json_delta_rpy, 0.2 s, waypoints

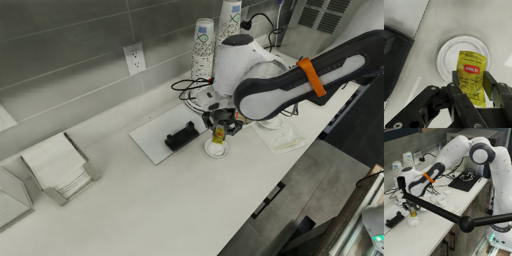R 541 243 89, 0 0 -100, -87 -49 0, 36. Camera 269 607 620, 50 -43 -75, -63 -78 3

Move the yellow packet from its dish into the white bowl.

{"arm": {"position": {"x": 0.1, "y": -2.2, "z": -0.4}, "rotation": {"roll": 0.1, "pitch": -0.1, "yaw": -0.3}, "grip": 0.00}}
